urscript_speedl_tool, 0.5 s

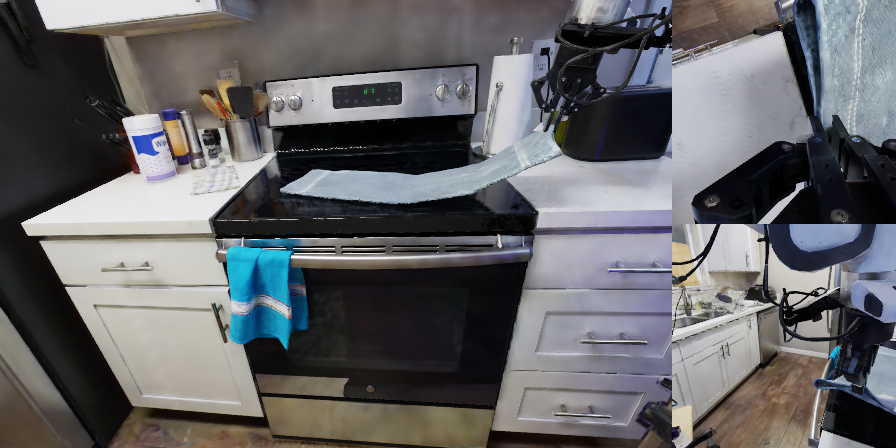R 439 157 698, -15 99 5, -90 -15 40, 9. Camera 325, -3 45 89, 100 8 0

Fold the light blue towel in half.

speedl(in_tool([-0.081, -0.057, -0.161, -0.17, 0.03, -0.19]), a=5)
rq_move(255)
